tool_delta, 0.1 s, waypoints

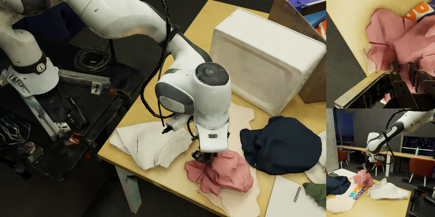R 152 683 336, 15 99 -7, 74 -6 67, 19. Camera 794, 0 79 61, 100 0 0

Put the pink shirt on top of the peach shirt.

R503501499501500501481
